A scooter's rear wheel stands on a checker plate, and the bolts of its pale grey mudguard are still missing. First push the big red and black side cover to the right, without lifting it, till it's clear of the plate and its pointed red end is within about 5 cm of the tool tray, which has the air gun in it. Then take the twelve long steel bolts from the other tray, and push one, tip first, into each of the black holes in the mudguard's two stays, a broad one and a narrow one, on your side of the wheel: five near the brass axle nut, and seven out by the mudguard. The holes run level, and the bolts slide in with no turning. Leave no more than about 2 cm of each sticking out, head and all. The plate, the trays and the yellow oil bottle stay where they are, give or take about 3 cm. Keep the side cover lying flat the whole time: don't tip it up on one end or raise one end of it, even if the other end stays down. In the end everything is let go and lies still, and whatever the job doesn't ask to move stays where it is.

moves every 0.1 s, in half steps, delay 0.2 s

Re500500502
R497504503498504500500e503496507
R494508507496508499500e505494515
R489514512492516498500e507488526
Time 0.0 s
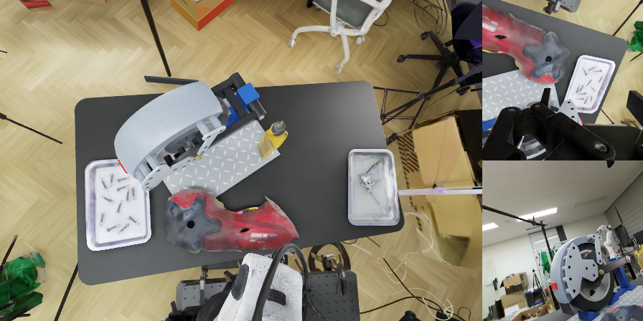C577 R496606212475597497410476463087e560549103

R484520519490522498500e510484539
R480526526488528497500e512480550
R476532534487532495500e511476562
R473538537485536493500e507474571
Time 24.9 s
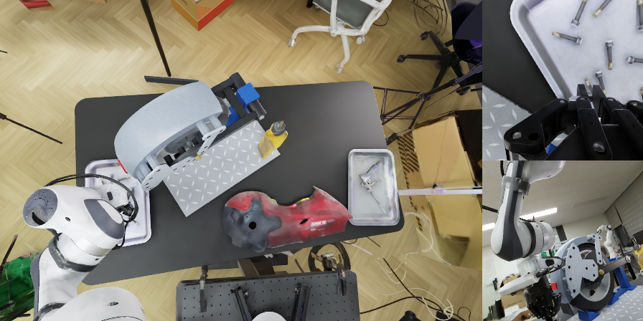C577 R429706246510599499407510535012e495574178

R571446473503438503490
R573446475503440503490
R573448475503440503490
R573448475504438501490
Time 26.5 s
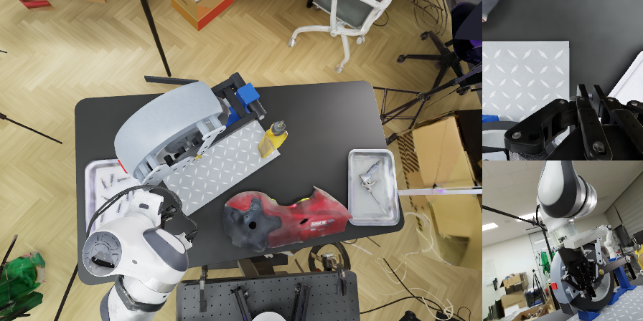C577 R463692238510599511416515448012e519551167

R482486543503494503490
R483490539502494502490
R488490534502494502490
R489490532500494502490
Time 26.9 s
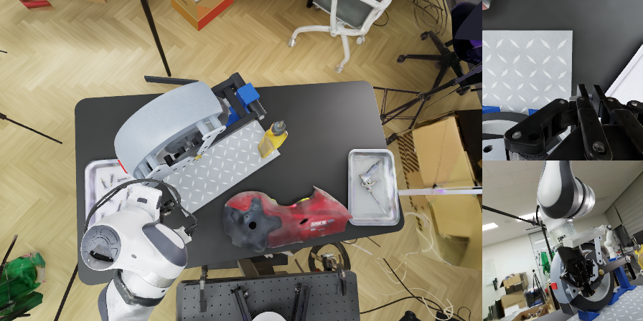C577 R462691241509599513416515447012e519551168

R489488532
R490488528
R490486527
R491486525
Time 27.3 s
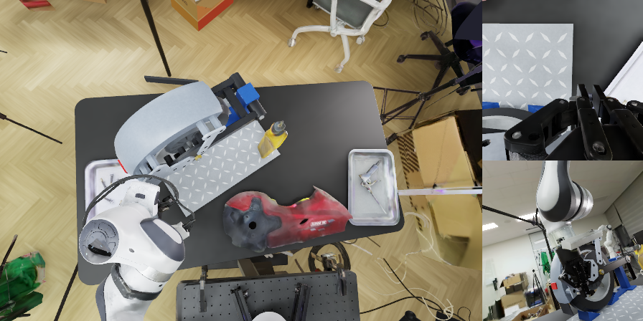C577 R461691244509599513417515447012e518552170

R493486521
R494486517
R497488516
R497488514
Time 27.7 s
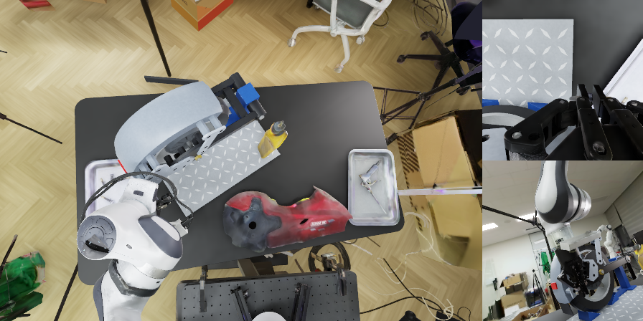C577 R460691246509599513417515447012e517553171

R497486514
R497488512
R498490508
R500494502
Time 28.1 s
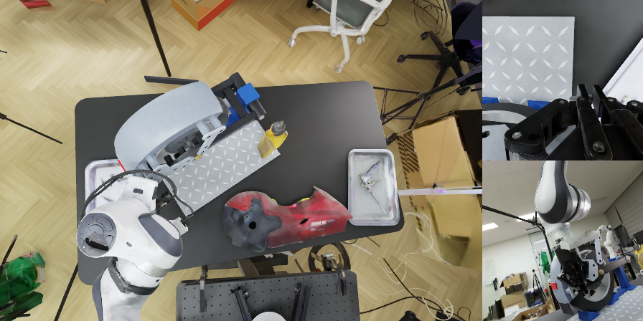C577 R459690247509599513417514446012e517553171

hold
hold
hold
hold
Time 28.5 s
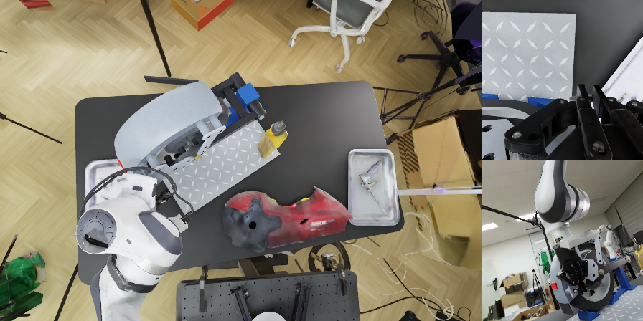C577 R459689248508599513418514445012e518553171

hold
R502498502
R499498506502500500490
R499498506
R499498506
R499498506
R499498506
R499498506
R501500504
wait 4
R501502504
R498502508
R496502509
R493502513
R488502516
R485502521
R486502519
R483502523504500501490
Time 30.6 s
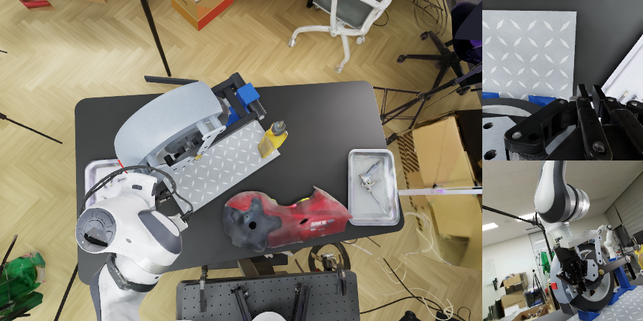C577 R459689249508599513418514445012e517553171

R482502525
R484504525504500501490
R484504525
R482504527505498503490
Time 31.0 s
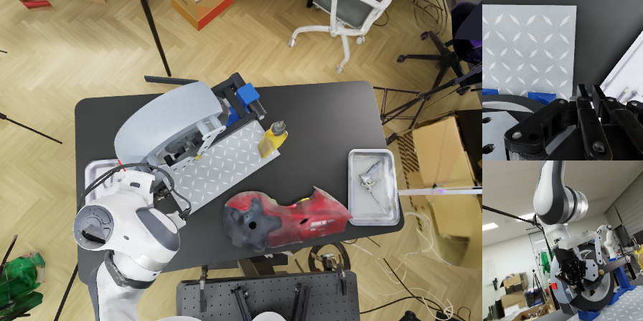C577 R457689251507599514418514445012e517554172

R482504527
R484504525
R485504523
R488504520
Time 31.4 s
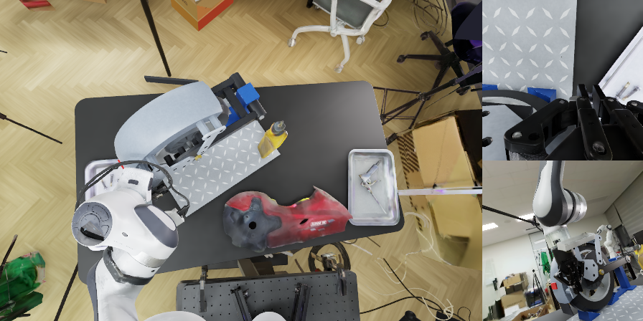C577 R456689253507599515418514445012e516555173

R490504516
R493504513
R494502511
R494502509
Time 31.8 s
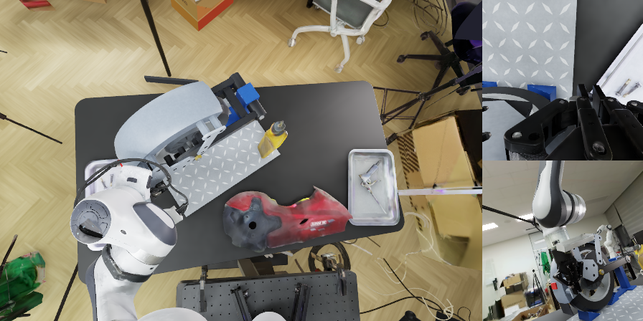C577 R455689254506599516418514445012e515555174

R497502505
R497502503
hold
hold
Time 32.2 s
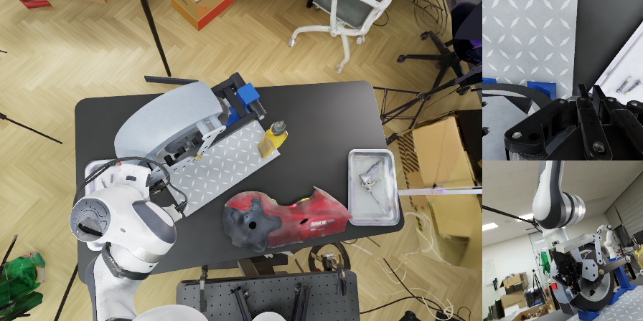C577 R454690255506598517418514445012e515556174

hold
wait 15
R501500496500500500514
R503500497500500500513
R504500493500500500513
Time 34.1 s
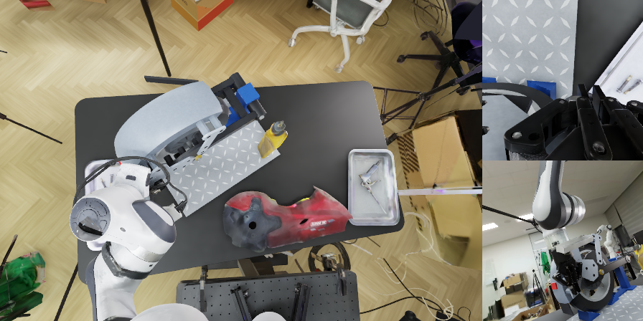C577 R454690256506598517418514445012e514556175

R506500491500500500506
R519500471
R529498453
R527500434500502500523
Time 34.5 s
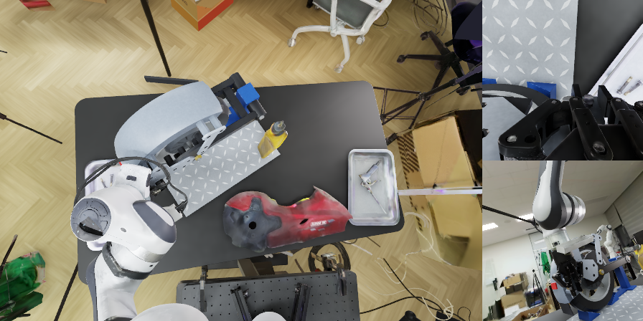C577 R454690255506598517418514445025e514556175

R521500421502506502523
R487502436499520504522
R459506454497534505513
R433512477495546505500
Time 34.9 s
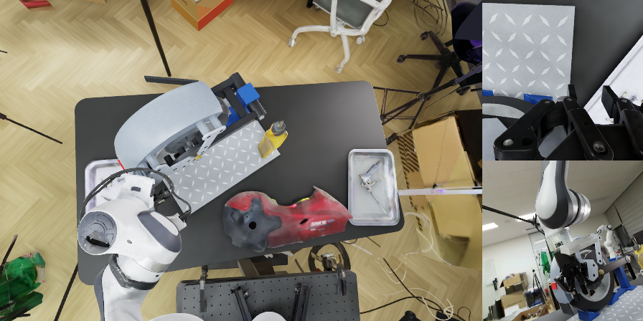C577 R457693247507599515418514444040e515555173

R421518489492552507500
R410528499489556506500
R405534504489556506500
R403538505489558506500
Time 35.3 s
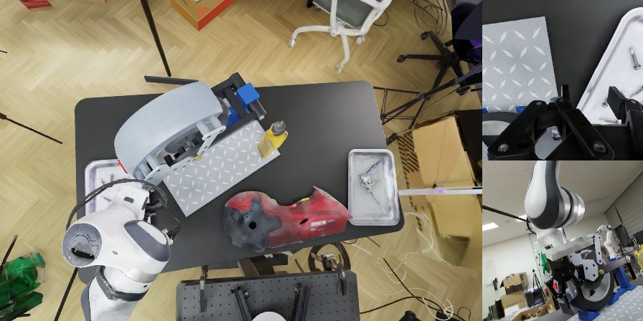C577 R449694242506599513409511460049e512556171

R403538503489558506500
R402538501489558506500
R402536499488556508500
R426526500491542504500
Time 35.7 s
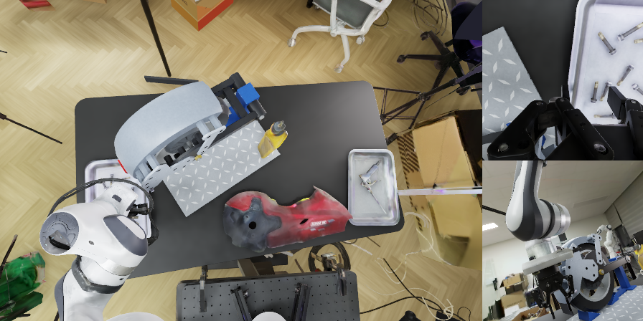C577 R438698242505600508402506481049e505561174

R433524500491538504500
R439520499493536505500
R441516497493534505500
R450514495493528505500
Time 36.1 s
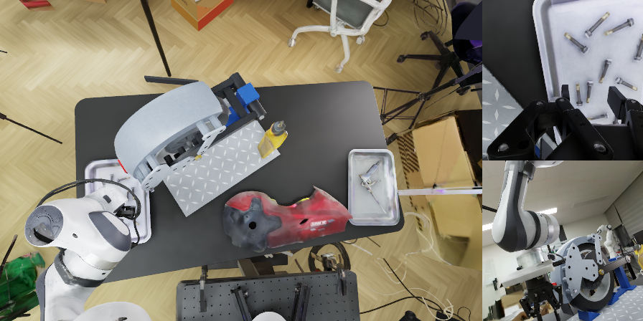C577 R428702242503600504400503502049e499568176

R458516495493522503500
R466518495494516501500
R471518494494512501500
R473518494494510501500
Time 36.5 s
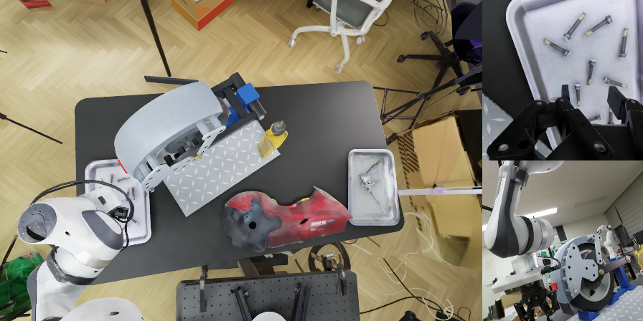C577 R421705242501600502401500514049e496572177

R475518494494510501500
R475516494496510499500
R475516493496510499500
R479510493496510499500
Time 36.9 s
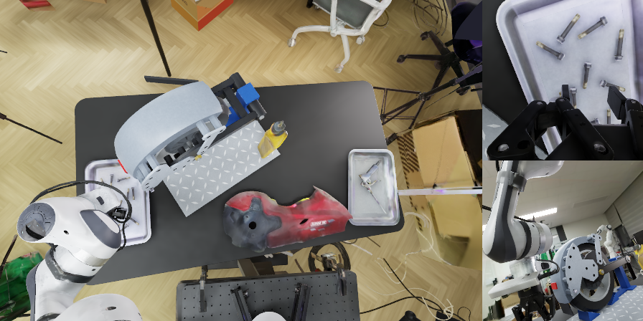C577 R419707242500600502401500515049e494574178

R482506496496508499500
R486502497496508501500
R490500498496508501500
R490500498496508499500
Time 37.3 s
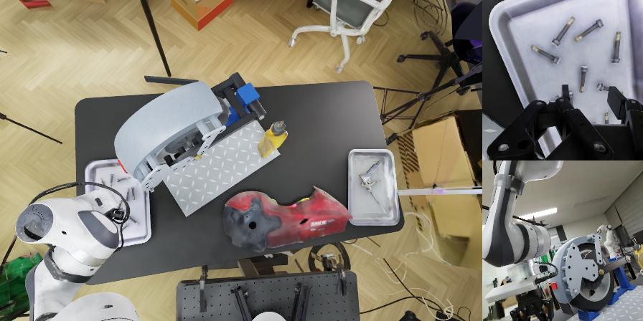C577 R417709241501600502401500516049e493576178

R490500498496508499500
R492500498496506499500
R494502499
R496502499
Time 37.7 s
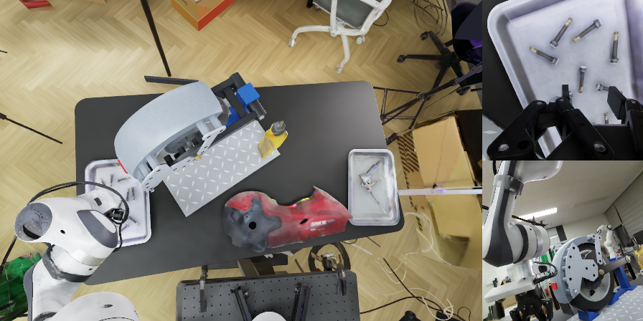C577 R416709241501600501402500518049e493576178

hold
hold
hold
hold
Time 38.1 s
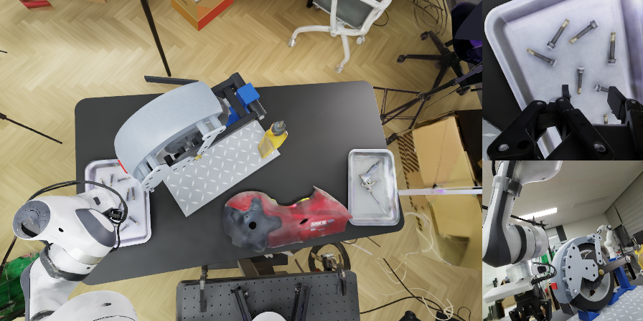C577 R416709241501600500402501520049e492577178

hold
R502518492500498500482
R501536484500496500482
R500554482500496500484
R498560483502496502494
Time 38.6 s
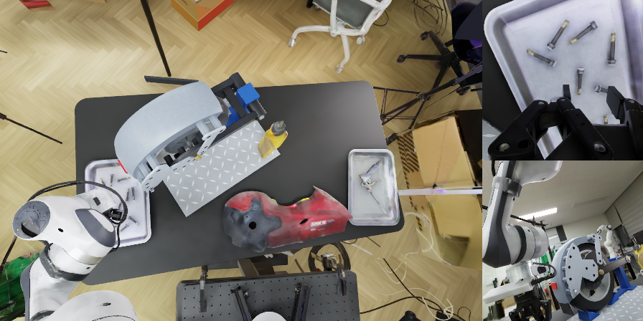C577 R416710240501600499402501519042e492577178

R494556489
R493546494
R492536498
R491528502
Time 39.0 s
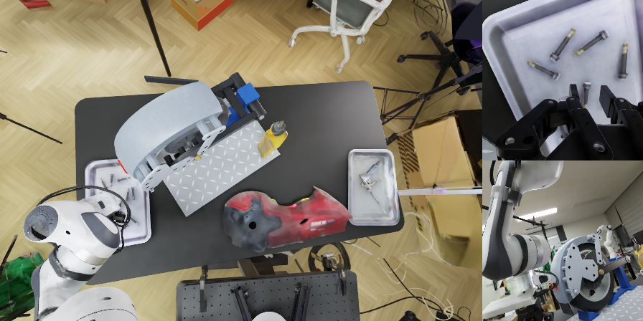C577 R416718237503600499402503518031e490581179

R489524504
R489516504
R489516504
R489518504
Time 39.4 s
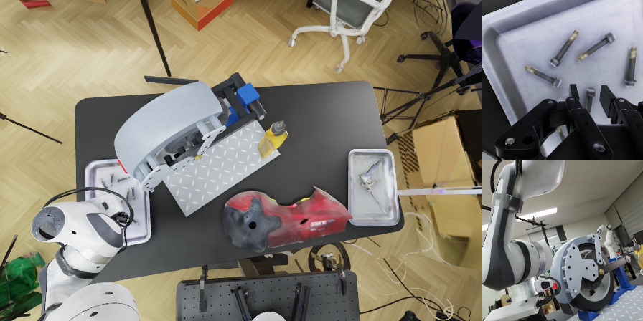C577 R417722237503600499402503518031e488583180

R489516502
R491514502
R491514504
R491510504
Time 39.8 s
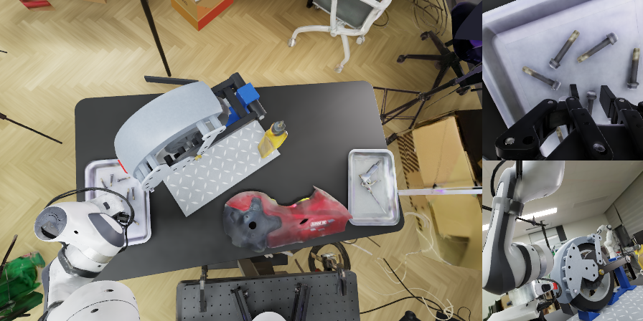C577 R417724237503600499402503518031e488585180

R489506504
R491504504
R491502504
R491502502
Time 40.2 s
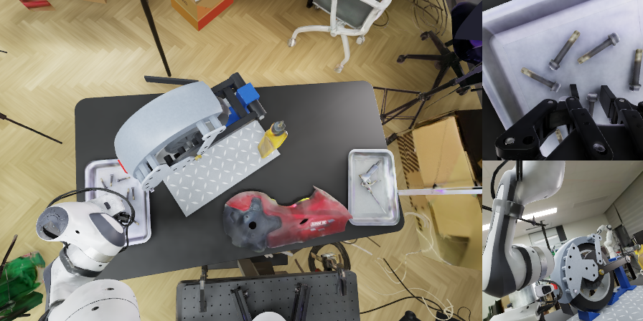C577 R417725237503600499402503518031e488586180

R491502502
R494504501
hold
hold
hold
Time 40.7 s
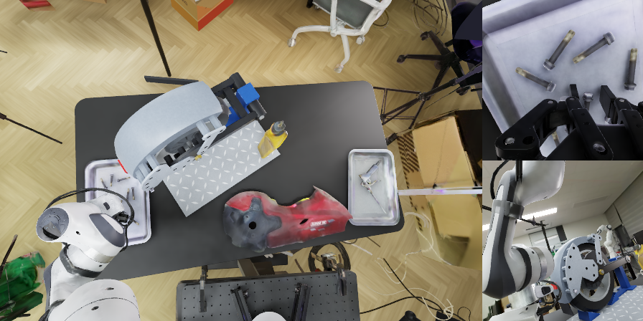C577 R415726237501600500402501518031e487586180

R504498501
R504498501
R504498499
R502498498
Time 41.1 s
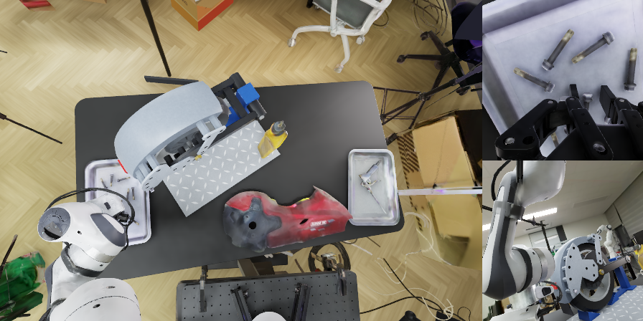C577 R415726238500600500402500518031e487586181

R503498497
R503498497
R502498498
R502498498
R502496498
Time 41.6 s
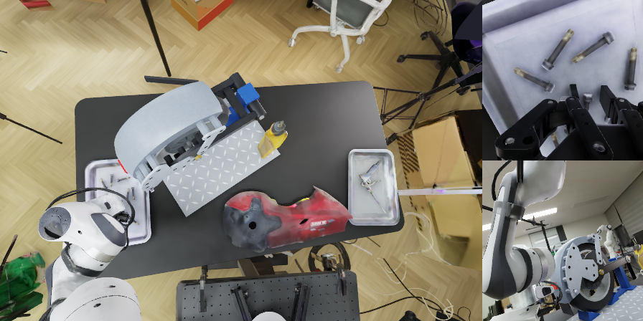C577 R415726237500600500402500518031e488586181

R502496498
R502496498
R502496498
R502496498
R502496498
R502496500
R502496500500500500468
R502498500500500500468
R502498500500500500470
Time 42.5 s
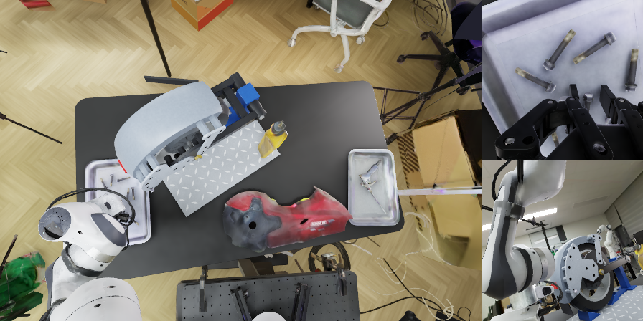C577 R415726237500600500402500518030e488586181

R500500500500500500480
R500500500500500500487
R500502500500500500487
R500500502500500500487
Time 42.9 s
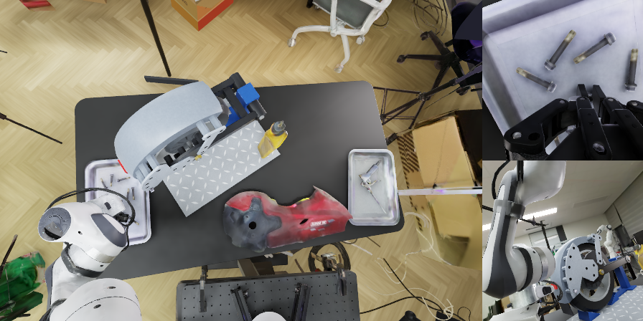C577 R415725237500600500402500518012e488586181

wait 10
R500474500
R500446500
R511422496
R526410491498498498490
R557416484497490493490
R578428478498484491490
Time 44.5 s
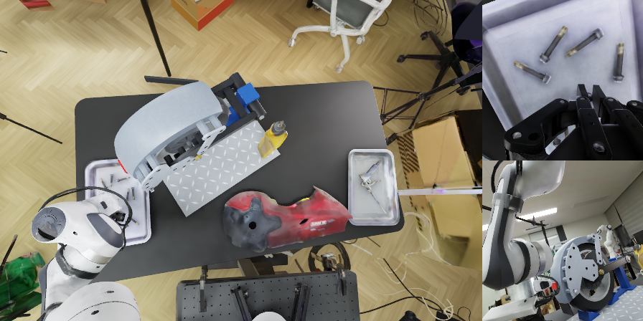C577 R414719238498600501402498517012e490582180

R597444478500478490490
R605454478502474490490
R608460483502472490490
R607460487504472493490
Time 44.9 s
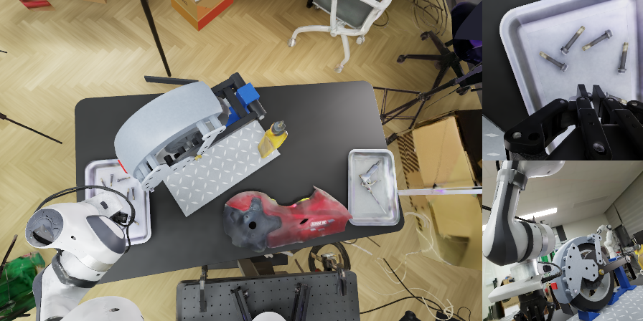C577 R421709237499600500400499510012e496572177

R604460492506472493490
R601460495505472495490
R598460499507472495490
R598460503507472495490
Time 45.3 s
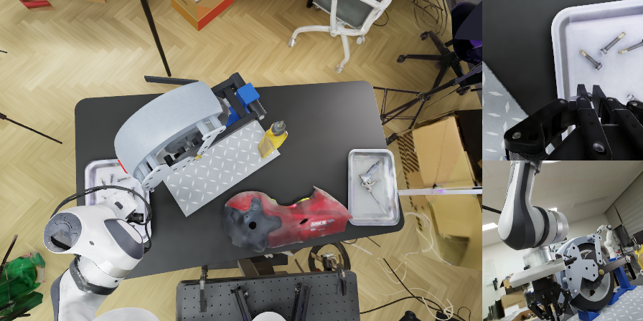C577 R434704236502600501400502498012e502565175

R599460507507470495490
R596460509507470495490
R596462513507470495490
R595462517507472497490
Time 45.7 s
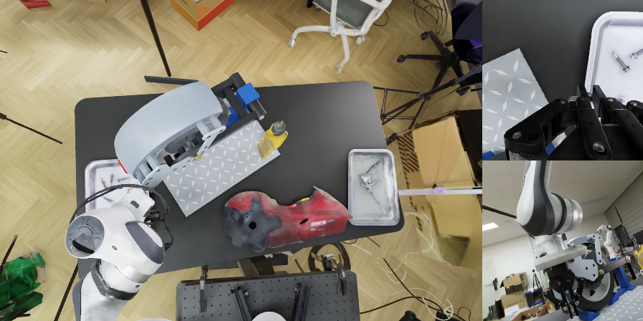C577 R449699237504600503402505482012e511557172

R592464518507472497490
R592464520507472497490
R591464524507470497490
R589464525507470497490
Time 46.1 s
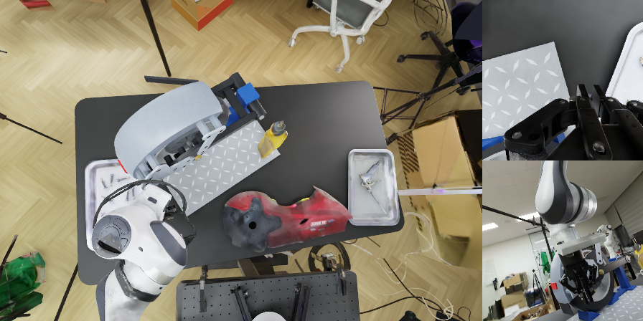C577 R462694239505600506406507468012e518552170

R588464527509470498490
R586466529509472498490
R585468531507476497490
R583468534507478497490
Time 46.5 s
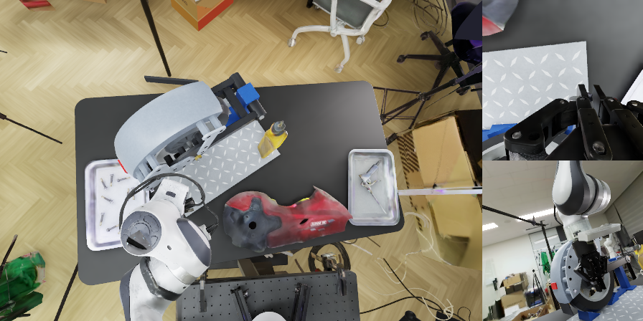C577 R475690243505599509411508455012e525548168

R567470551506486499490
R550472564504490499490
R529480553504496499490
R504488556
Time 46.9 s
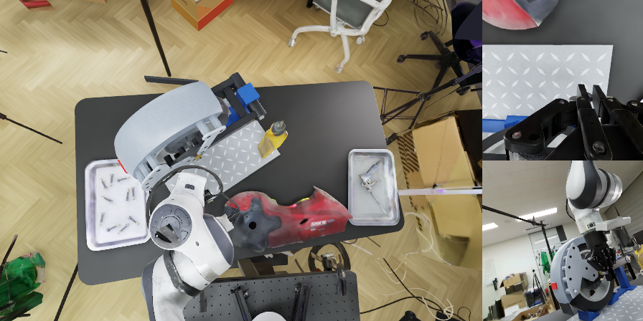C577 R487686249505599511416510447012e530546166

R488492557
R479496561
R482502555
R483508551
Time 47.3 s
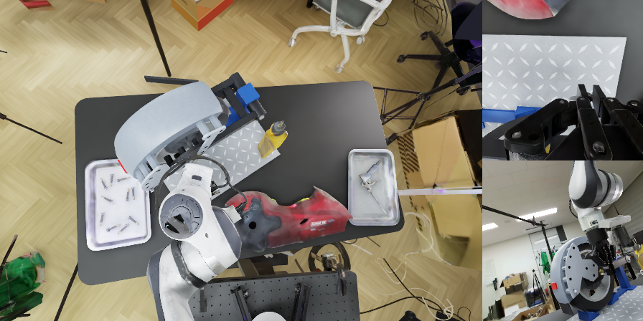C577 R489683254504599514417511445012e531546166

R484510546
R485508542
R486508534
R487506532
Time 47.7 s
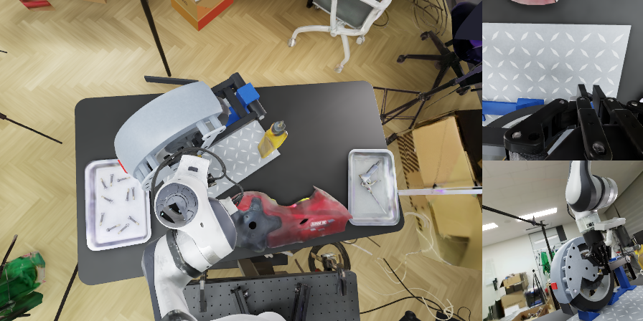C577 R487683259504599514417511445012e530548169

R485506532
R488506528
R488506528
R489506524
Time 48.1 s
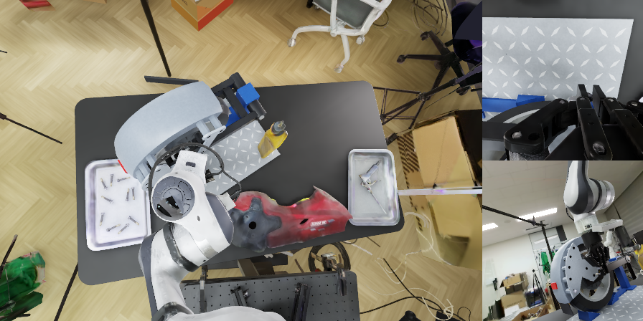C577 R486683262504599514417511445012e529549171

R489506522
R490506518
R492506517
R493506515
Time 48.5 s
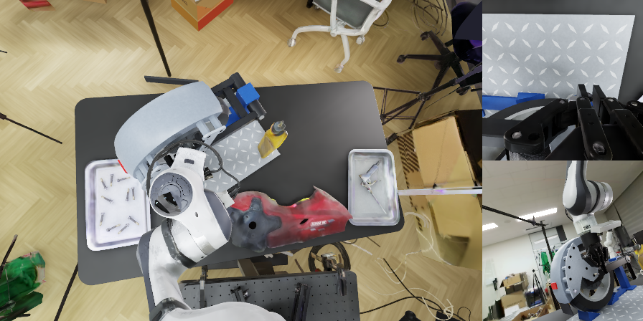C577 R485683263504599514417511445012e528549172

R493506515
R493506513
R494506509
R497504505
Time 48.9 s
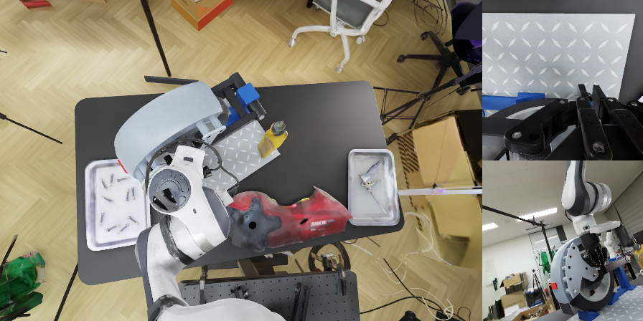C577 R485683264504599513417511446012e527550172

hold
hold
hold
hold
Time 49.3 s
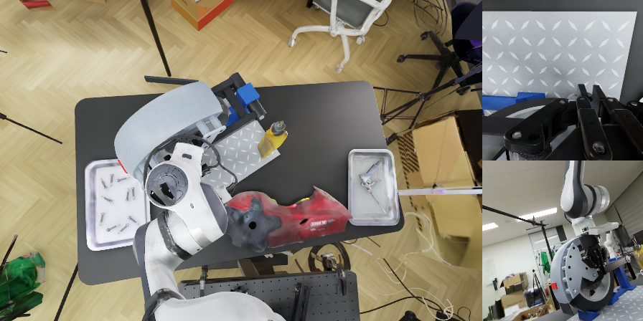C577 R484684265505599512417511446012e526551174

R496498501
R493498503
R490498506
R490498508
R490500510
R489502512500498502490
R492502508
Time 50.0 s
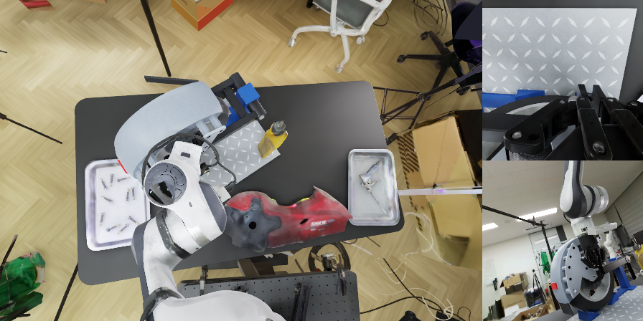C577 R483684267505599513417511446012e526551174

R494502511502498502490
R493502515
R492502517503500503490
R490504518505500503490
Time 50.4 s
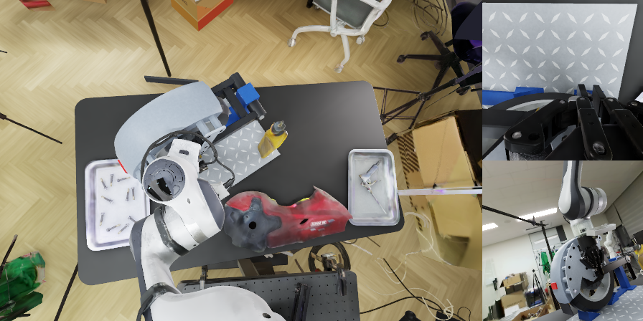C577 R482684268504599513417511445012e525552175

R490504518505500503490
R489504520507500504490
R490504518505500503490
R490502516505500503490
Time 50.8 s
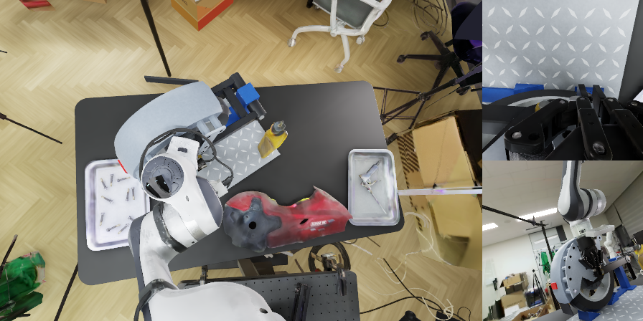C577 R481684270504599514417511445012e524553176

R493502513
R494502511
R494502507
R496502507
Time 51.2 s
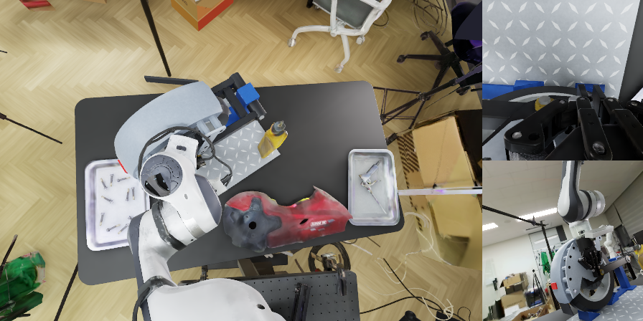C577 R480684271503599515417511445012e524553177

R497502505
R497502505
R497502503
hold
hold
